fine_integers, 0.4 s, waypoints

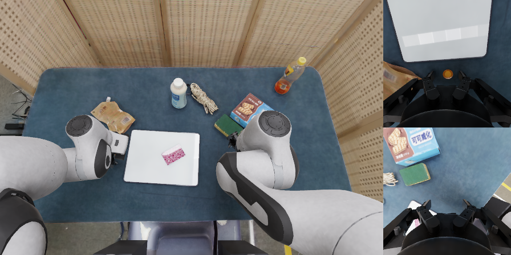R 402 -201 135, 0 0 -100, -85 -52 -1, 85. L 436 277 19, 0 0 -100, -99 13 0, 66. Camera 230 -12 877, 36 -2 -93, 0 -100 3
40204,-20093,13524,-27345,15357,-35,8484,43550,27679,1899,-20759,23546,-57,6582

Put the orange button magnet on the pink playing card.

40203,-20093,13524,-27343,15386,-58,8500,43254,27677,2024,-20765,23556,2,6600
